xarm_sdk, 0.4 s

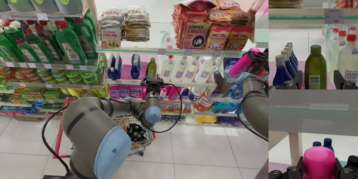R 790 -823 -13, 98 12 -17, 12 -99 0, 48. L 631 -177 -94, 99 -5 -13, -5 -100 0, 56. Camera 73 -89 511, 59 3 -81, 5 -100 0
right.set_servo_cartesian([790.0, -822.9, -13.2, -179.1, -79.9, 6.2])
right.set_gripper_position(461)
left.set_servo_cartesian([631.4, -177.0, -94.0, 178.9, -82.3, -1.7])
left.set_gripper_position(539)

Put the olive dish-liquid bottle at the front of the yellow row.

right.set_servo_cartesian([789.8, -823.0, -13.3, -178.7, -79.9, 5.8])
right.set_gripper_position(76)
left.set_servo_cartesian([714.6, -181.9, -102.6, 184.0, -87.8, -6.3])
left.set_gripper_position(543)
